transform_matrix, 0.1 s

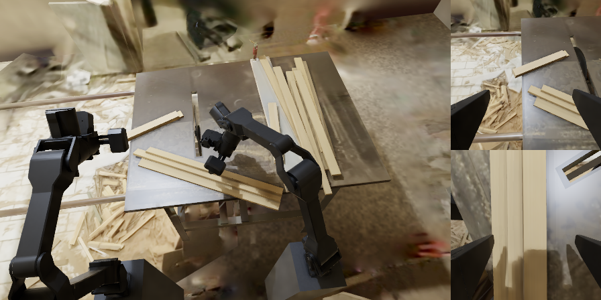R 354 -23 59, -6 40 -92, 87 -44 -24, 86. L 349 294 276, 76 0 -65, -1 -100 0, 86. Camera -139 -27 900, 54 -3 -84, -10 -99 -2
right matrix: 0.494 0.868 -0.055 0.354 0.809 -0.435 0.396 -0.023 0.319 -0.240 -0.917 0.059; gripper: 0.086
left matrix: 0.650 -0.009 0.760 0.349 -0.010 -1.000 -0.004 0.294 0.760 -0.005 -0.650 0.276; gripper: 0.086

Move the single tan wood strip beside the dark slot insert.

right matrix: 0.493 0.868 -0.054 0.355 0.808 -0.434 0.398 -0.023 0.322 -0.240 -0.916 0.058; gripper: 0.085
left matrix: 0.648 -0.009 0.761 0.349 -0.010 -1.000 -0.004 0.294 0.761 -0.005 -0.648 0.277
